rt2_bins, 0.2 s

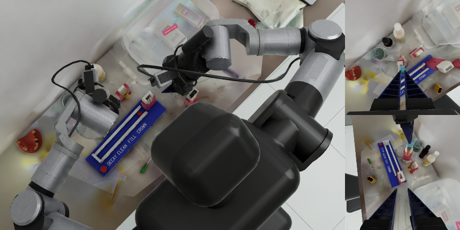R 323 -142 153, 23 57 -79, 96 -27 8, 31. L 411 28 142, 28 -18 -94, -55 -84 0, 11. Camera 55 67 1439, 14 -13 -98, -69 -72 0

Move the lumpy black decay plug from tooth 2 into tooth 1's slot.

0 113 110 128 116 131 140 174 128 126 128 128 128 128 255
